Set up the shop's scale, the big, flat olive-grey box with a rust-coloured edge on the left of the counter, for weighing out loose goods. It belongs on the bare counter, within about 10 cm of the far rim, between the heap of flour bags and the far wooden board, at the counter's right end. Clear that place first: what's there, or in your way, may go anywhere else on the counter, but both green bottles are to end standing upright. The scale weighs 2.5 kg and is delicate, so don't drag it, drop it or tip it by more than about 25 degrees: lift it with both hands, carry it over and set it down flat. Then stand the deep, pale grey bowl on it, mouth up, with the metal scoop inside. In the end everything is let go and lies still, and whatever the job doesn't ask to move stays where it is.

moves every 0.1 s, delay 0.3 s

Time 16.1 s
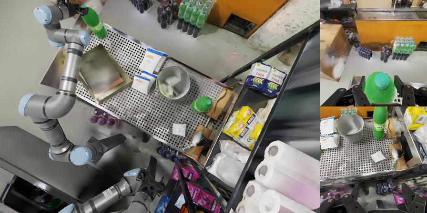C586 R493728181529587540582499443087 L375750424528571565592500461063

L498478496500500500511
L498476496500500500511
L497475496500500500511
L497474496
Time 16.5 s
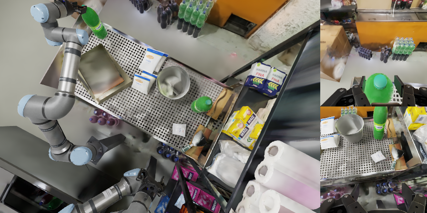C586 R493728181529587540582499443087 L374744423528571565592500461063

L497474496
L497478497
L497484498
L498490499
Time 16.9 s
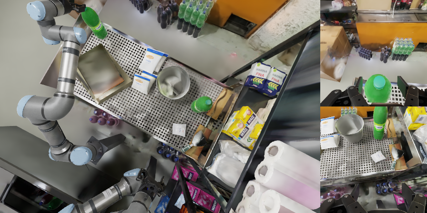C586 R493728181529587540582499443087 L374738422528571565592500461074

L498494499
L499496500
L499497500
hold
